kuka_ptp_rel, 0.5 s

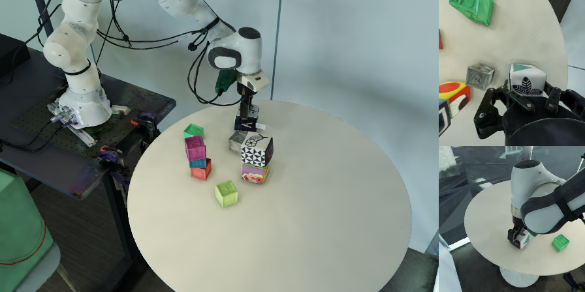R joints 17 27 6 -119 -5 146 11, 546 240 55, 0 0 -100, -32 95 0, 87. Camera 1067 -875 1115, -35 61 -71, 87 49 -1

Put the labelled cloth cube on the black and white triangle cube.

PTP_REL {A1 -0.02, A2 -0.05, A3 0.02, A4 0.00, A5 -0.01, A6 -0.05, A7 0.00}
